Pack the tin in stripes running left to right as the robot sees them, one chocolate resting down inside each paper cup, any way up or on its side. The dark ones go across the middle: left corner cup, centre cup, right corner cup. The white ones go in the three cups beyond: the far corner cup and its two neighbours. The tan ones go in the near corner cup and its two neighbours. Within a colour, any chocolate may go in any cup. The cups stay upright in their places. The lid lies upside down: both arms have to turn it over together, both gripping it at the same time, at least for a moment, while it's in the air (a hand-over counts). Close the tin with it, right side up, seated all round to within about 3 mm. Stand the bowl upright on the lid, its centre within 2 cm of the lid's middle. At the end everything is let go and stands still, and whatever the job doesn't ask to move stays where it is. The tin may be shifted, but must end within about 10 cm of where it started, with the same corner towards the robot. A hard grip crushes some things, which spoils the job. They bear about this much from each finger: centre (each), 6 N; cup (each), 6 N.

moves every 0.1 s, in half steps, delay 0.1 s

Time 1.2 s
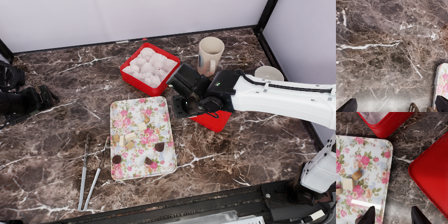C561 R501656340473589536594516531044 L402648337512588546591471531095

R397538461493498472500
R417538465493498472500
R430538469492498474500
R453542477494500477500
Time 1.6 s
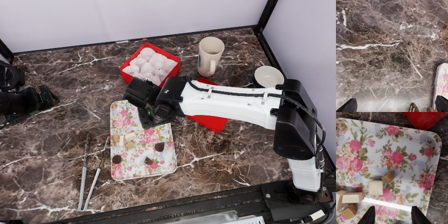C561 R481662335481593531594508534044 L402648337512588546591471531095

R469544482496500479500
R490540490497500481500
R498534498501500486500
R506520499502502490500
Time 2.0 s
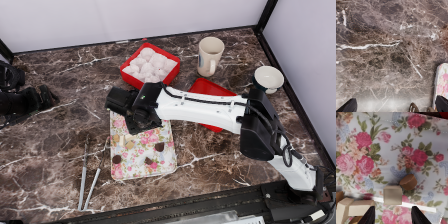C561 R476670333487595528594502535044 L402648337512588546591471531095

R504506499503502494500
hold
R502496500
R502496500
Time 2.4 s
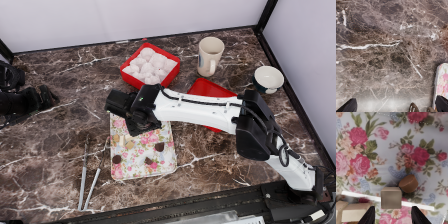C561 R477671333488595528594501535044 L402648337512588546591471531095

hold
hold
R503502496
hold
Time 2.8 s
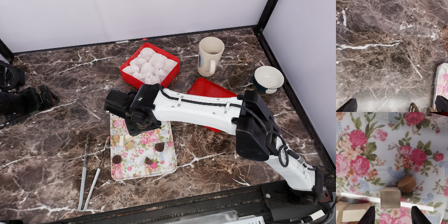C561 R477671333490595530594500534044 L402648337512588546591471531095

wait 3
R498508498
R499516496
R498524500
R496532501
R497538504
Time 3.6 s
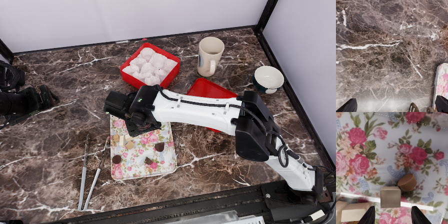C561 R477671333490595530594499534044 L402648337512588546591471531095

R497540506
R499532506
R497522506
R499514504
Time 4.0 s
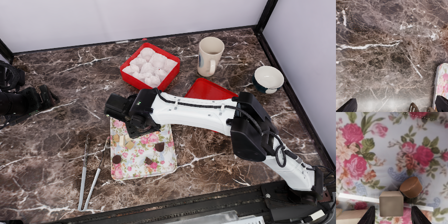C561 R476675333490595530594499534044 L402648337512588546591471531095

R501512504
R501512504
R501512504
R502510502
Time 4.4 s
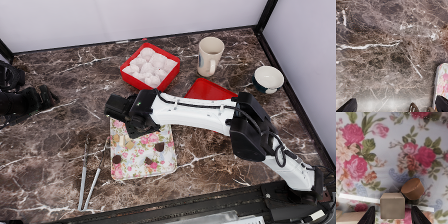C561 R476676333490595530594499534044 L402648337512588546591471531095

R501506504
R502504502
hold
hold
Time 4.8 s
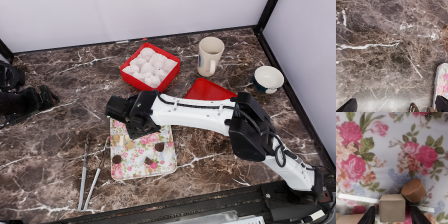C561 R476677333490595530594500534044 L402648337512588546591471531095

hold
hold
R502500500500498500460
R500500500500498500460
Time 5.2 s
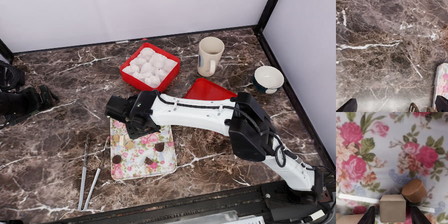C561 R476677333490595530594500534028 L402648337512588546591471531095

R500500500500498500472
R500496500500498500475
R500498500500498500475
R500496500500498500475
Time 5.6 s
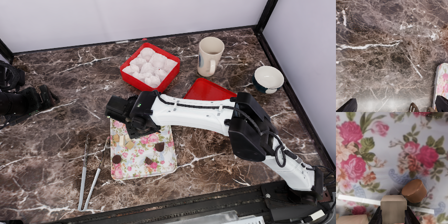C561 R476677333490595530594499535026 L402648337512588546591471531095

R496464501503500507490
R493430503505502515490
R488398520510498522490
R483366538517496530490
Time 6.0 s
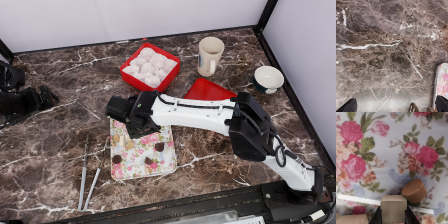C561 R477676333489595530594499535026 L402648337512588546591471531095

R472354586530484534490
R471360629541474534490
R473392670552466528490
R476420691557460521490
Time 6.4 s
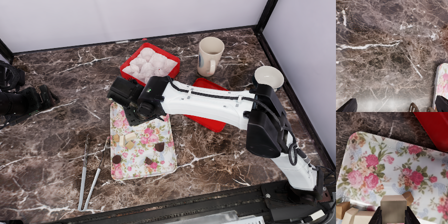C561 R474661347474588539589507544026 L402648337512588546591471531095

R473436696562454517490
R463438694566450516490
R457452679562448515490
R454468666559448513490
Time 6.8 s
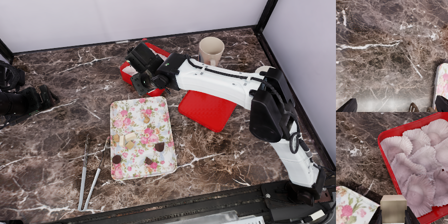C561 R474656376461574555580497560026 L402648337512588546591471531095

R449468647552452514490
R447454635550454515490
R449448611546460516490
R455454593540464515490
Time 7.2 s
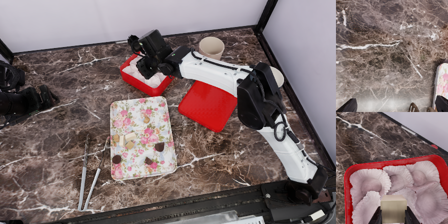C561 R472659398451563560567485572026 L402648337512588546591471531095

R464470563528472511490
R468486541519478509490
R474484520513484508490
R476474510510490510490
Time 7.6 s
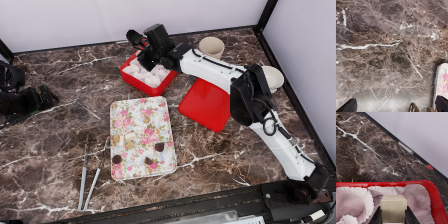C561 R470662405445559559560478577026 L402648337512588546591471531095

R478462508510492512490
R480456511510494514490
R480456511510496514490
R480456511508496514490
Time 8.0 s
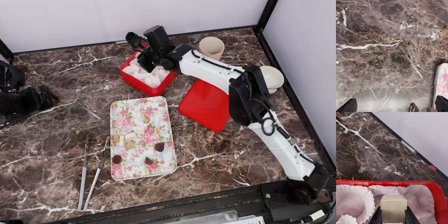C561 R470662405444559558558478578026 L402648337512588546591471531095

R482460511508498514490
R488472508506498509490
R495492503
R502506500
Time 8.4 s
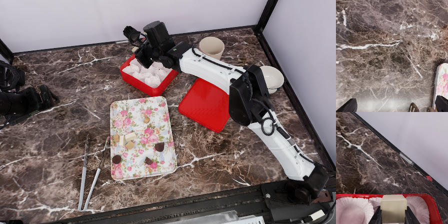C561 R467656406440552560558478578026 L402648337512588546591471531095

R504510499
R504510499
R504510499
R504510499
R504510499
R504510499
R504508499
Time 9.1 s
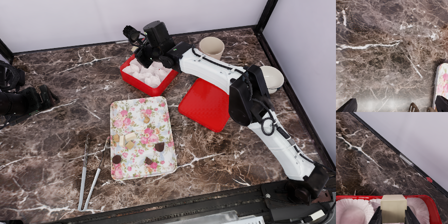C561 R467656406440553560558478578026 L402648337512588546591471531095

R504506499
R502504498
hold
R500492502
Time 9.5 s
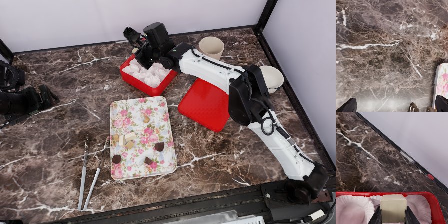C561 R467658406440554559558478578026 L402648337512588546591471531095

R500492502
R500492502
R500492502
R500492502
R500492502
R500512500498500498490
R502532500497500495490
R504546501495500495490
R504558499493500493490
R504560499493500493490
R504554499493500495490
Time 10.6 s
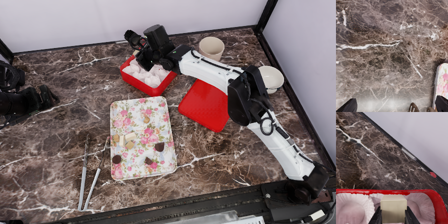C561 R468663406441556558558479579026 L402648337512588546591471531095

R502538498495500495490
R500524498
R500516500
R500512500
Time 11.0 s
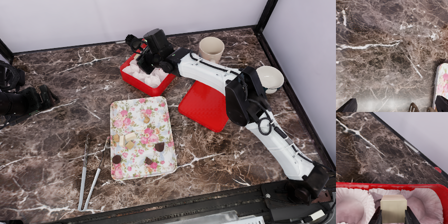C561 R468666406442558558558479579026 L402648337512588546591471531095

R500510500
R500514498
R500514498
R500510498
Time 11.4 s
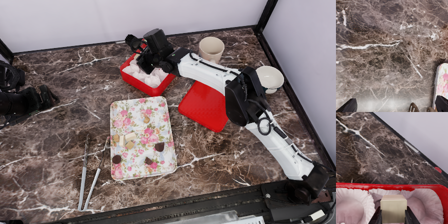C561 R468667406442558557557479579026 L402648337512588546591471531095

R500504498
hold
R498494500
R498496500
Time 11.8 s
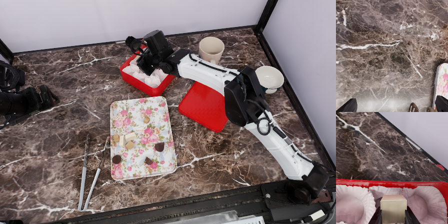C561 R468668406443559557557479579026 L402648337512588546591471531095

R498496500
R500496500
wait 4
R500496500500500502514
R500498500500500502508
R500498500500500502507
hold
hold
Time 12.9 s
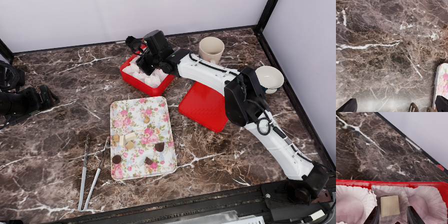C561 R468668406443559557557479579034 L402648337512588546591471531095

hold
hold
R500466502503500505500
R499432504509500508500
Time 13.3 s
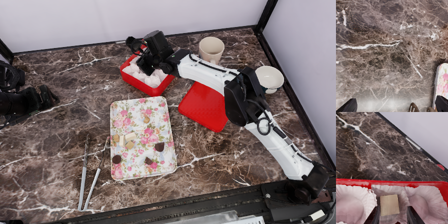C561 R468669406443559557557479579034 L402648337512588546591471531095

R499400504512500510500
R499370504514500513500
R508352477512494510500
R519350449509490504500
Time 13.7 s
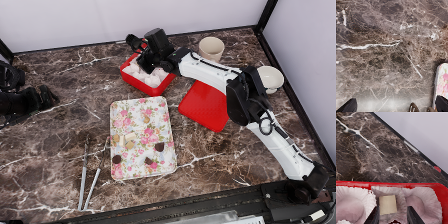C561 R469661406441556558558479579034 L402648337512588546591471531095

R539372399499480492500
R545386366495472483500
R552416337489466474523
R550442314483460469523
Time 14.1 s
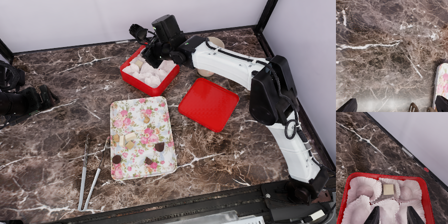C561 R478644392440560553551478583041 L402648337512588546591471531095

R547474299479456462516
R552498294475456457500
R555526295474456455500
R562544294472456452500
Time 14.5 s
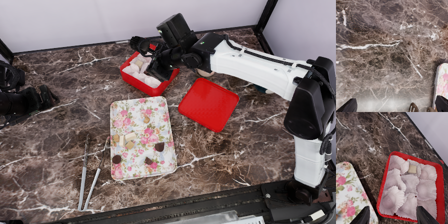C561 R484638365441573536531480593057 L402648337512588546591471531095

R558568301470456452500
R553582310472456452500
R545592329474460455500
R543596343477462459500
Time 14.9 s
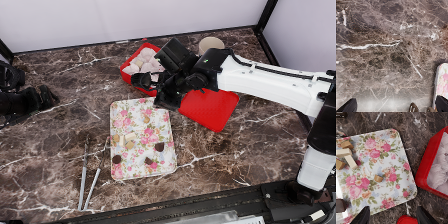C561 R490649338453587515509488599057 L402648337512588546591471531095

R536586368480468466500
R530578388483472470500
R520566412486478477500
R511566429489482482500
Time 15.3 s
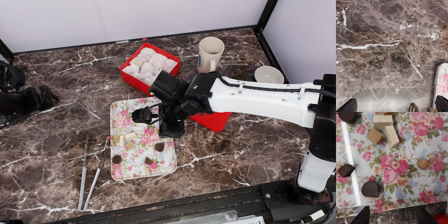C561 R493660322463593503496495600057 L402648337512588546591471531095

R507568448491486484500
R501572464492490486500
R497570473494492489500
R492566476496492491500
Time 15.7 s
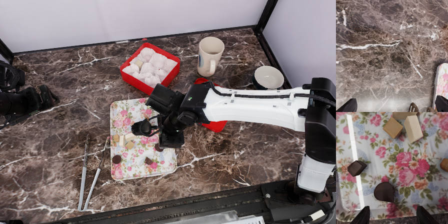C561 R493667318466594500492497600057 L402648337512588546591471531095

R492560476496494491500
R492556476496494491500
R498546477496494491500
R504536478496494491500
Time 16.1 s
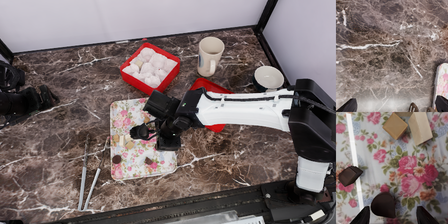C561 R491672318466594500491497600057 L402648337512588546591471531095

R508528479496496491500
R508524479496496491500
R510526477496496491500
R510526477496496489500
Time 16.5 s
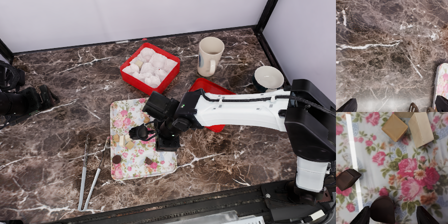C561 R490673318465594500491497600057 L402648337512588546591471531095

R512524480496496491500
R509518485496496491500
R509508494497498493500
R507502497
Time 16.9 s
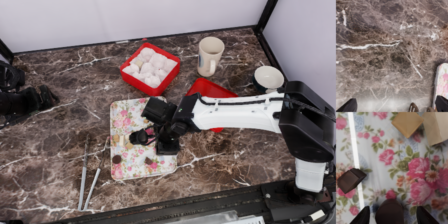C561 R491676315469595498489499599057 L402648337512588546591471531095

R502496498
R500494500
R498494502
R495494503
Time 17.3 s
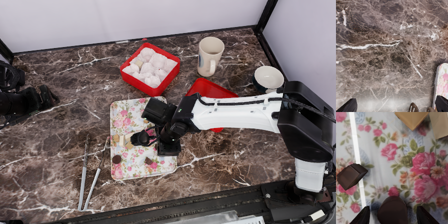C561 R492677315471596497489500599057 L402648337512588546591471531095

R493492503
R493492503
R493494503
R495496503
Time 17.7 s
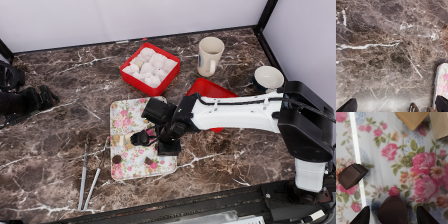C561 R492676315470595497489500599057 L402648337512588546591471531095

R498496502
R498498502
R498498502500500502460
R498498502500500502460
R498498502500500502460
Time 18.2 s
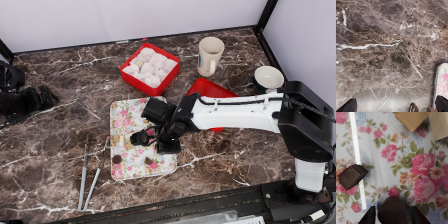C561 R492676315470595497489500599030 L402648337512588546591471531095

R497498504502500502470
R497498504502500502470
R497498504502500502470
R495466503504500509490
R493434505507500516490
R492400521510504524490
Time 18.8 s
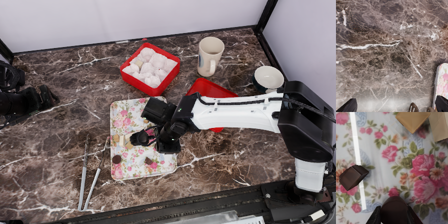C561 R492675315469595497489500599030 L402648337512588546591471531095

R489374537515508531490
R497380583515520529490
R504400623516532525490
R511434665513542519490
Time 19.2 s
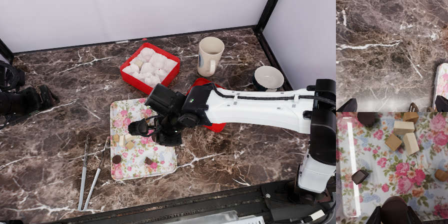C561 R490659323456590505495492600030 L402648337512588546591471531095

R518456682512548514490
R517474686510550510490
R517494688509554508490
R519508686505554505490
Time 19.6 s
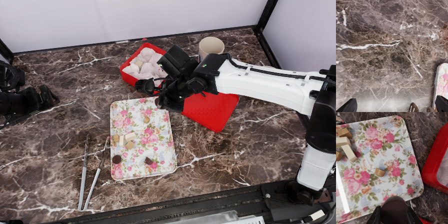C561 R492651351452585520518487597030 L402648337512588546591471531095

R521508687505556505490
R521500679505554505490
R525500665505552505490
R527508641502548500490
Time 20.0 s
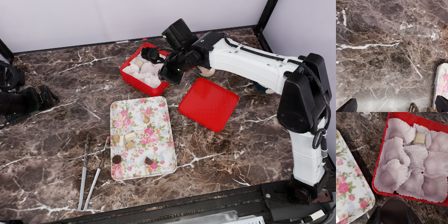C561 R493651380454582535541485590030 L402648337512588546591471531095

R529516623498544500490
R528526603496538497490
R529536587493534495490
R530544558491528492490
